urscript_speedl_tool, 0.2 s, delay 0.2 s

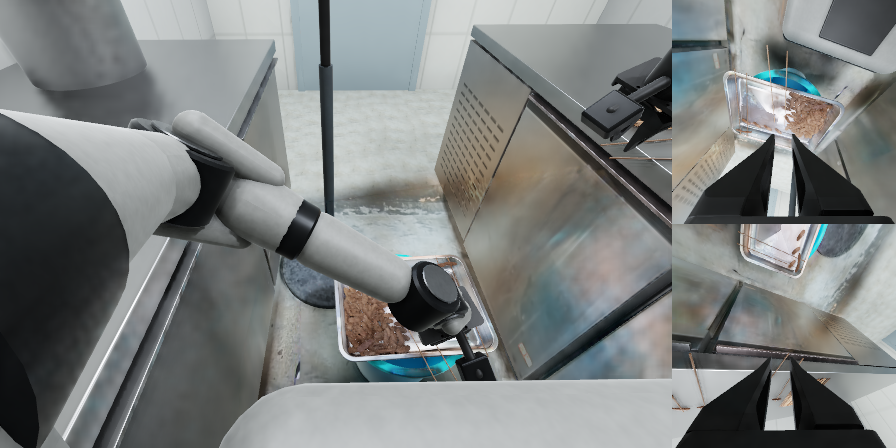R 431 229 402, 18 95 26, -36 -18 91, 21. L 182 525 249, 12 97 21, -94 17 -28, 20. Base. Camera 1094, 0 71 70, 100 0 0

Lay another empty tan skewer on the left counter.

speedl(in_tool([-0.096, 0.002, 0.042, 0.09, -0.08, 0.38]), a=5) # right
rq_move(194) # right
speedl(in_tool([0.077, -0.049, 0.118, 0.06, 0.04, 0.04]), a=5) # left
rq_move(195) # left
set_base([0.000, 0.000, 0.00])
